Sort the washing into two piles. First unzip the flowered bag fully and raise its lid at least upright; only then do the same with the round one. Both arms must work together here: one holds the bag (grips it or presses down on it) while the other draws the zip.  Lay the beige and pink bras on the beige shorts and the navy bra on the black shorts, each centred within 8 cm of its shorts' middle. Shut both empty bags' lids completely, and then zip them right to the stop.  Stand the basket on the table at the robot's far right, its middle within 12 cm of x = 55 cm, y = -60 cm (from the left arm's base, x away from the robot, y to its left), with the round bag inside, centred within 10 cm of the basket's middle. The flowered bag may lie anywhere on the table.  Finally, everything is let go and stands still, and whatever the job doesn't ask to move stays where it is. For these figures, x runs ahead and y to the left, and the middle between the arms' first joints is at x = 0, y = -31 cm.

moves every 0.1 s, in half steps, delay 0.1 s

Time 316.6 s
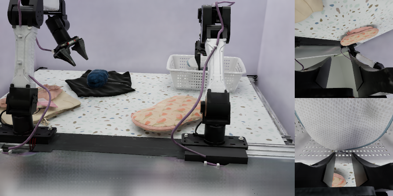C521 R561610612503595532599500489042 L435591567549584477574474562051

R506488499
R506488499
R504488502
R502470500
R502452500
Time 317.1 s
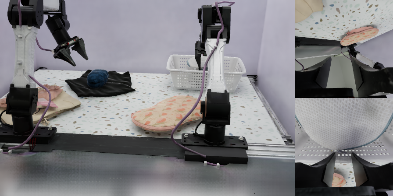C521 R562610611505595531599499489042 L435591567549584477574474562051

R500436496
R499436488
R495446464
R493454442492500503500
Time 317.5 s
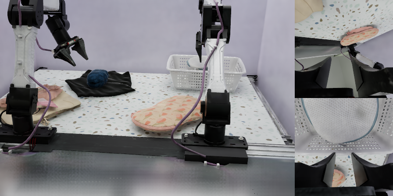C521 R562599612506593536599498489042 L435591567549584477574474562051

R491454424492500503500
R489432415
R491428441
R493438468510500501500
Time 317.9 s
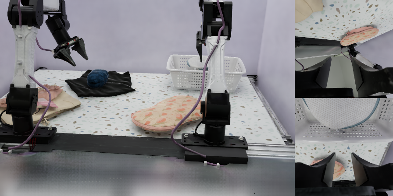C521 R561596602505596529599498489042 L435591567549584477574474562051

R495468486506500501500
R495494490
R495498490
R495498492
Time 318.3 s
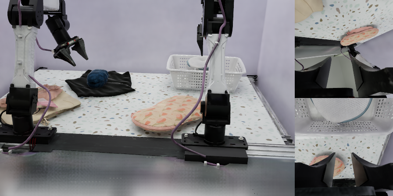C521 R561590600505594533599498489042 L435591567549584477574474562051

R495498492
R495496494
R496492496
R496488500
